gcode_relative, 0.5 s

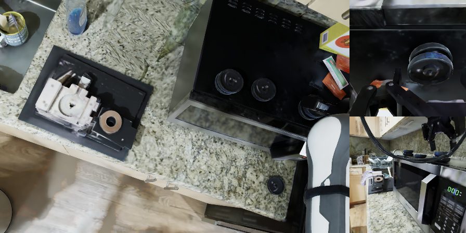R 628 -341 334, 38 -13 -91, 30 95 -1, 82. Camera 452 208 1006, 21 -25 -95, -5 -97 24

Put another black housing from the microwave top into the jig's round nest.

G91 G1 X0.4 Y0.0 Z-0.2 A0.0 B0.0 C0.0 S81.9
